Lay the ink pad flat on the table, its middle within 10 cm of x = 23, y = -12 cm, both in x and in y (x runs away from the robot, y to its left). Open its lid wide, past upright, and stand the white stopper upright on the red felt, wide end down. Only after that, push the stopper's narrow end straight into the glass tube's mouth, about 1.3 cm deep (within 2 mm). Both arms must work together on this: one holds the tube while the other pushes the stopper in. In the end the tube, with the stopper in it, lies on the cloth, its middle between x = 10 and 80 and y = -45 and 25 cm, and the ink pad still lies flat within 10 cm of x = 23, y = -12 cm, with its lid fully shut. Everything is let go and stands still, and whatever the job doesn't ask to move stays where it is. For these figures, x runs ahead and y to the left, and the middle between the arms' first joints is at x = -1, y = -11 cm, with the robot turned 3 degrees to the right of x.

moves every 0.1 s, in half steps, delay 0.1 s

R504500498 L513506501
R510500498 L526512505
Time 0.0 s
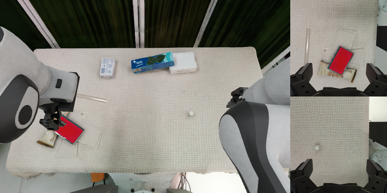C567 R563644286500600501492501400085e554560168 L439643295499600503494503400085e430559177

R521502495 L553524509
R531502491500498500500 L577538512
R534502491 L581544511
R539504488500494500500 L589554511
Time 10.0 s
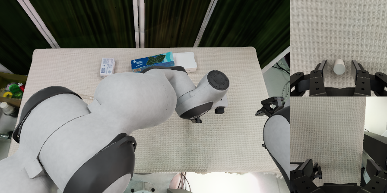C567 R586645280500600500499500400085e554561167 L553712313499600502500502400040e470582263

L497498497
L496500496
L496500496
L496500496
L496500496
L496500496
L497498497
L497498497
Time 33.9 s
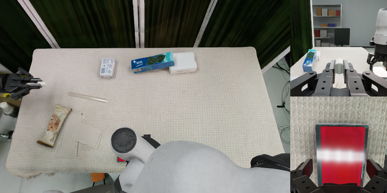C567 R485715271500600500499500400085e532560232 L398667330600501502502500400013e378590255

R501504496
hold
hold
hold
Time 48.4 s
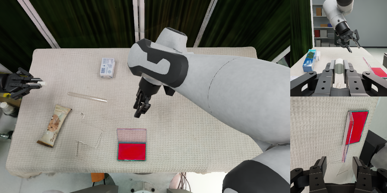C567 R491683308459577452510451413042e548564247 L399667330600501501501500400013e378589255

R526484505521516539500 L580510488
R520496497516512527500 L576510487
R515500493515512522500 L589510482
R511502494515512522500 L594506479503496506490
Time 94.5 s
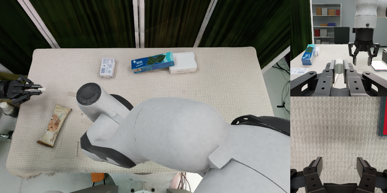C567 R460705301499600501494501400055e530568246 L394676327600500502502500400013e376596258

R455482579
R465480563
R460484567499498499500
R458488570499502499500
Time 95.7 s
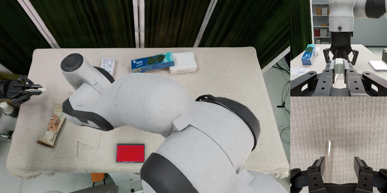C567 R445708327500600500486500401047e521584259 L394676327600500502502500400013e376596258

R481474523500506500500
R483474520
R485472519497506500500
R485472519
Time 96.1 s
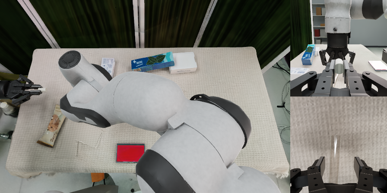C567 R443708329500600501484501401047e519587261 L394676327600500502502500400013e376596258

R486472517
R488470513
R490470507
R492468503
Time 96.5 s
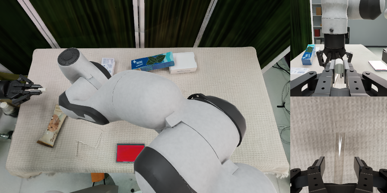C567 R442709332500600500483500402047e518589262 L394676327600500502502500400013e376596258

R492468500
R493466499
R494466500
R496470499
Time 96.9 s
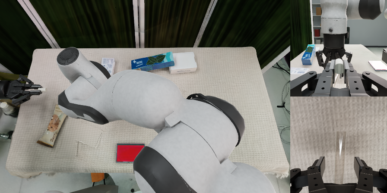C567 R442708332501600500483500402047e518589262 L394676327600500502502500400013e376596258

R497476497
R500482492
R503488491
R503492491
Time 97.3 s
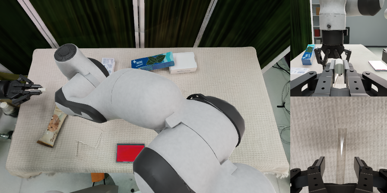C567 R441705333500600500482500402047e518589262 L394676327600500502502500400013e376596258

R504498493
R506502494
R506504494
R506502494
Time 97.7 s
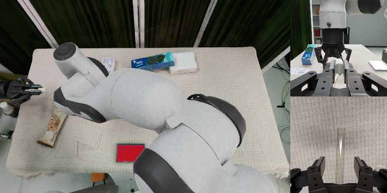C567 R441705332500600499481499402047e518588261 L394676327600500502502500400013e376596258

R503500497
hold
hold
hold
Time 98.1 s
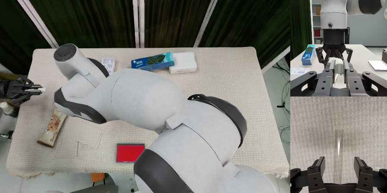C567 R441705331501600499482499402047e518588261 L394677327600500502502500400013e376596258

hold
R500502503
R500502503
hold
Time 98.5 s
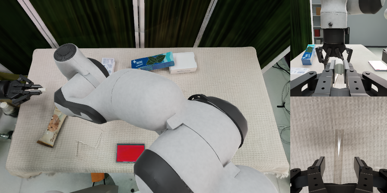C567 R441704332500600499482499402047e519587261 L394677327600500502502500400013e376596258

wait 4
R499514501500504500500
R499526501500506500500
R499538501500508500500
R497544503501508499500
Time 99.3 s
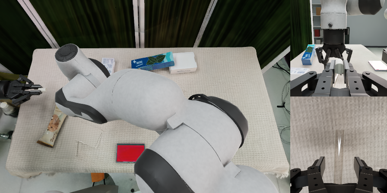C567 R442706332500600499482499402047e519588261 L394677327600500502502500400013e376596258

R494544503501508499500
R492542506501508499500
R490538504501508499500
R489534506501508499500
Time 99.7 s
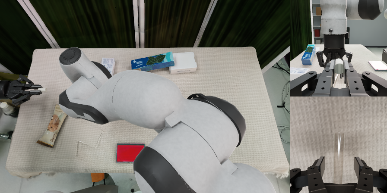C567 R443710331499600499481499402047e518589262 L394677327600500502502500400013e376596258

R489534506501508499500
R487532507503508500500
R487526507504506498500
R487522507503506497500
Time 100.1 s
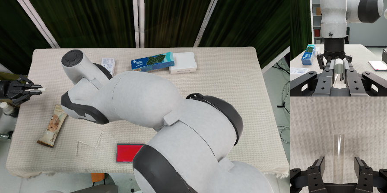C567 R443713331499600499481498402047e518590263 L394677327600500502502500400013e376596258

R489518506503506497500
R489514506503506497500
R489514506503506497500
R489514506503506497500
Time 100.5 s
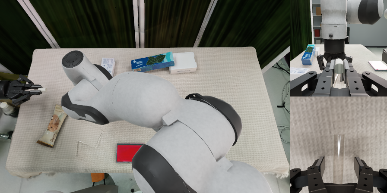C567 R443713331499600499480499402047e517591263 L394677327600500502502500400013e376596258

R487514507501506499500
R489510509
R492506512
R497502511
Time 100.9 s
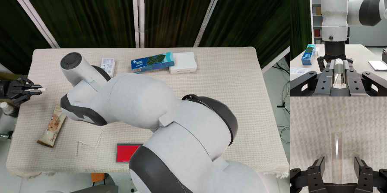C567 R441715331500600499478499402047e516592263 L394677327600500502502500400013e376596258

R502500507
R503498503
R504496498
R504496496
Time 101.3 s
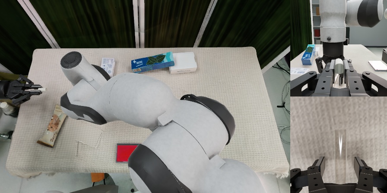C567 R441715332499600500478499403047e516593263 L394677327600500502502500400013e376596258

R504498496
R504498496
R504498496
R504496496
R503496497
R503496497
R500496497
R500496497
R500496497
R500496497
R501496499
R501496499500500500460
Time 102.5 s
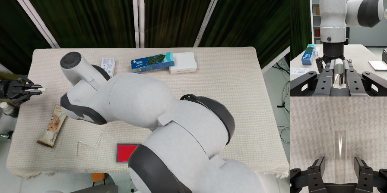C567 R441715332500600499478499402047e516593263 L394677327600500502502500400013e376596258

R501496499500500500460
R501498499500500500460
R501500499500500500476
R504500498500500500488
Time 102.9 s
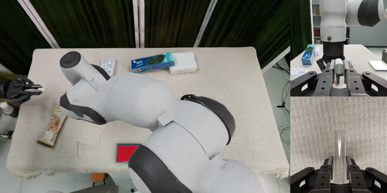C567 R441715332500600500478500402019e516593263 L394676327600500502502500400013e376596258

R504500498500500500487
R503500497500500500487
R503500497
R503500497
R501500499
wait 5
R501490501
R501480501
R506458500
R513438498500496500490
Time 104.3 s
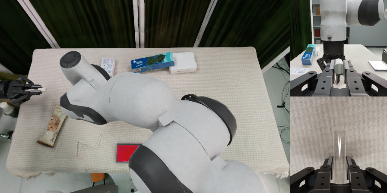C567 R441714332500600500478500402019e517592263 L394676327600500502502500400013e376596258

R534426491500490500490
R551420485499484499490
R552436483497484500490
R566446480497480500490
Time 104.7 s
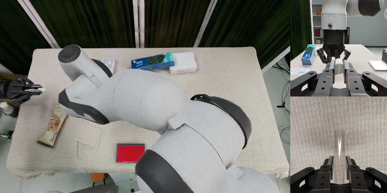C567 R445704332500600501480501402019e520585260 L394676327600500502502500400013e376596258

R574456477497476500490
R579462476496472502490
R581460476497472503490
R583458477499472504490
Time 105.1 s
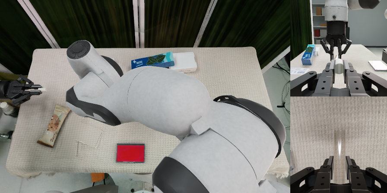C567 R456697330502600500489501401019e527577256 L394676327600500502502500400013e376596258

R579456476499472507490
R579456476499472507490
R577454474499472507490
R573454476497474509490
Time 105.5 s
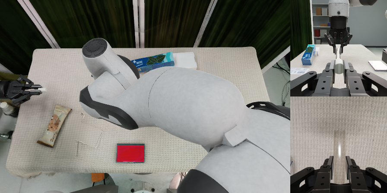C567 R472691328504600501503501400019e535568249 L394676327600500502502500400013e376596258

R572454477497474509490
R572452477497472509490
R570454479497474509490
R570452479497474509490
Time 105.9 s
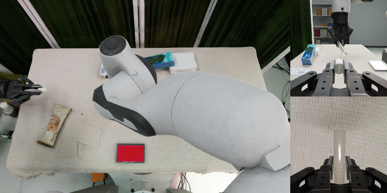C567 R485685325504600500515500401019e541562242 L394676327600500502502500400013e376596258

R570452479497474509490
R548462482497478509490
R534468485497482509490
R521472487497486509490
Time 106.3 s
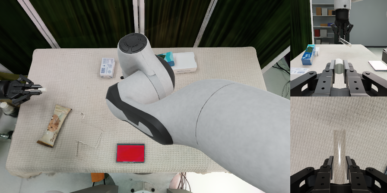C567 R496681323504600500524500403019e545558235 L394676327600500502502500400013e376596258

R505480491497468509490
R496484496497452509490
R489488497496418507490
R483490500495392509490
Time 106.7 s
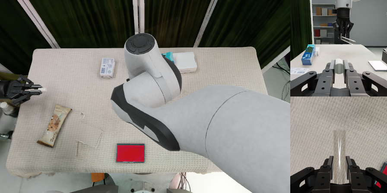C567 R499679322504600501545499410019e546557232 L394676327600500502502500400013e376596258

R483490500495374509490 L514500500
R483490503495368509490 L527500498
R483490503495370509490 L556502496
R483490503496374507490 L582504492
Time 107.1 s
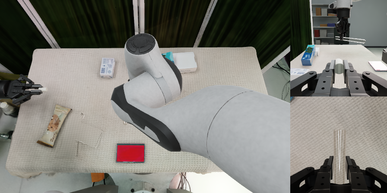C567 R500679322504600501586497449019e546557232 L395676327600499501501500400013e376595258

R483490503496404507490 L580504491
R483492503496412507490 L592502488500498506490
R483492503496414507490 L597500485503498508490
R486492503496410507490 L604500484504496510490
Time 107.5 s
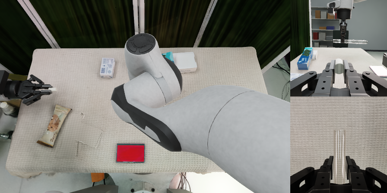C567 R499679322503600501600497504019e547556232 L407677328600497500500498400013e379593259

R487492505496408507490 L610500481504496510490
R486492506496408507490 L614502479504498510490
R486492506496408507490 L613502475506498508490
R485492505497406506490 L611504476506498508490
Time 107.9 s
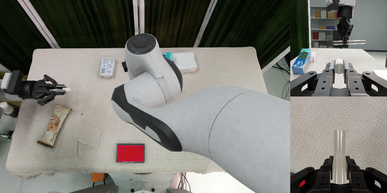C567 R499679322503600500590497543019e547556232 L420677327600497500500498400013e383588260

R485492505497406506490 L608504476506496508490
R486492506497406506490 L608506476504496510490
R487492507497406506490 L607506475504496510490
R487492507497406506490 L607506475504498510490
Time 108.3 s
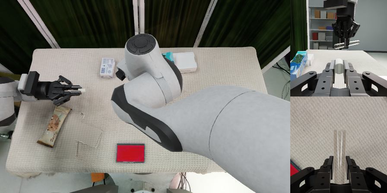C567 R499679322503600500561498579019e547556232 L435677326600496501501497400013e388584260

R487492507497406506490 L605506474507498510490
R487492507497418506490 L604508475507498510490
R487492507497430506490 L604508475507498510490
R489492509497444506490 L596508475506498511490
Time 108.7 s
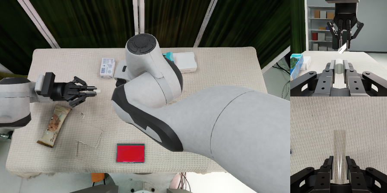C567 R499678322503600500521499598019e547556232 L451677325600496501501497400013e393581262

R489492509499462504490 L587508475506498511490
R489492509499478504490 L576508476506498511490
R487492507499488504490 L563508477507498510490
R489492509499490504490 L545508479507498510490
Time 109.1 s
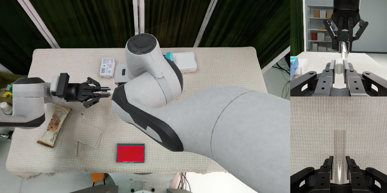C567 R498678322503600500505500600019e548556232 L465677324600496501500497400013e398579263

R489492509499492504490 L535508481507498510490
R490492510499492504490 L531510482507496510490
R490492510499494504490 L529510484507496510490
R489492509 L528510482507498510490
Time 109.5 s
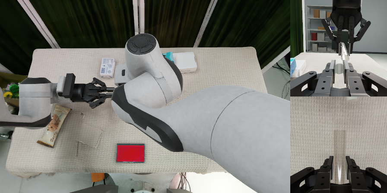C567 R498678322502600500502500600019e548556232 L469677324600496501501497400013e400578263

R490494507 L528508482506498511490
R490498504 L528508482506498511490
R492500500 L525508482509498511490
R494504500 L521508481509498511490
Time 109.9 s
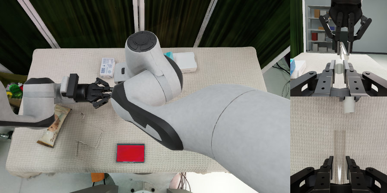C567 R497677323501600501500499600019e548556232 L472677324600496501501497400013e401578264

R496504499 L517510483507498510490
R497506500 L511510483507498510490
R499506501 L508510483507498510490
R499506501 L508510483507498510490
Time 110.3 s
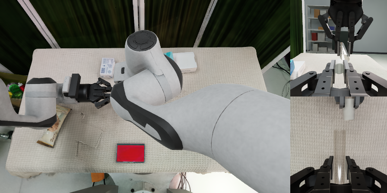C567 R497677323501600500501500600019e548556232 L473677324600496501501497400013e402577264

R499504501 L508510483507498510490
R499504501 L508510483507498510490
L505508483506500508490
L503504489504500507490
L498500493
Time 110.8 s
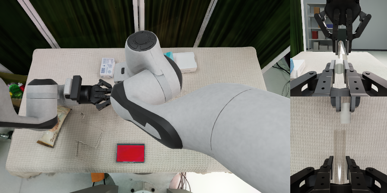C567 R497678323501600500501500600019e548557232 L475678322600499502502500400013e403576263

L496500499
L496502502
L497504503
L499504501
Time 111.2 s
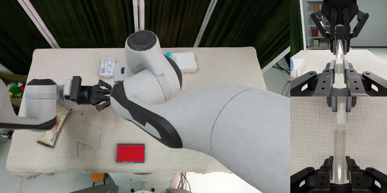C567 R497678323501600500501500600019e548557233 L474678322600501502502501400013e404574262

hold
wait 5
L503500503
L504498501
L507496501
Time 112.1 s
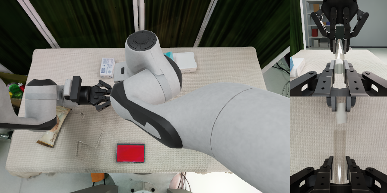C567 R497678323501600500501500600019e548557233 L474678321600501502502500400013e404575262

L508494500
L511494500
L511492500
L510494498
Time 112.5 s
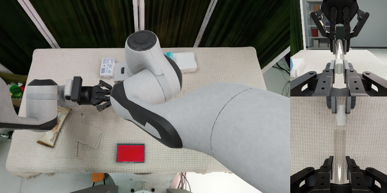C567 R497678323501600500501500600019e548557233 L475678321600501502502500400013e405575263

L507494498
L504494498
L503494497
L501494499
L501494499
L501494499
L501494499
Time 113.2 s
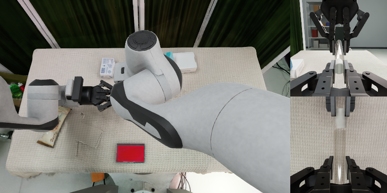C567 R497677323501600500501500600019e548557233 L476678321600500502502500400013e405575263

L500496500
L499496499
L497494497
L497492497
L497492497
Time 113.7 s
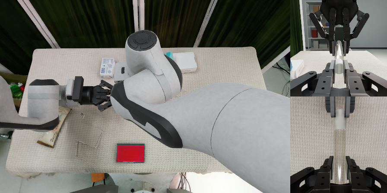C567 R497677323501600500501500600019e548557233 L477678321600500502502500400013e405575263

L497494497
L497494497
L497494497
L497494497
L497494497
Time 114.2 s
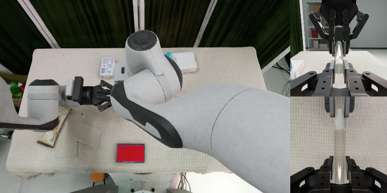C567 R497677323501600500501500600019e548557233 L476677321600500502502500400013e405574262

L499496499
hold
hold
hold
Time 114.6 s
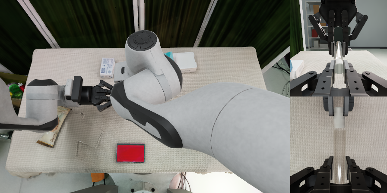C567 R497677323501600500501500600019e548557233 L476676321600501502502501400013e405574261

L501502501
L501504501
L501504501
L501504501
L501504501
L500504503
L500504503
L500504503
L500504503
L500504503
L500504503
L500506503
L500506503
L500506503
L500504503
L499502504
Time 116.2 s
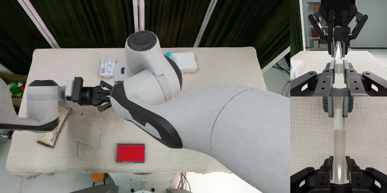C567 R497678323501600500501500600019e548557233 L476677320600500502502500400013e405574262

L500502506
L499500504
hold
hold
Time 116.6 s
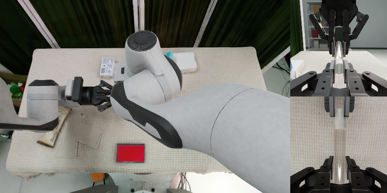C567 R497678323501600500501500600019e548557233 L476677321600500502502500400013e405574262

hold
L504502498
L506502497
L508502497
L511502497
L516502498
L518502498
L523500499
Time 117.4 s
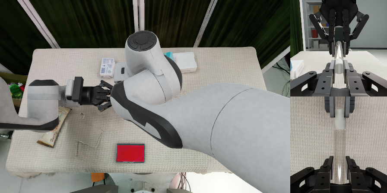C567 R497678323501600500501500600019e548557233 L477677321600500502502500400013e405574262

L527502498
L530502498
R497498500 L532502498
L527504498
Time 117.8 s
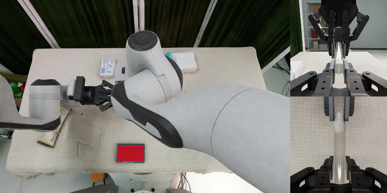C567 R497678323501600500501500600019e548557233 L479677321600500502502500400013e406574263

R496498499 L528504497
R496498499 L531504496
R496498499 L531504496
R494498497 L528504497
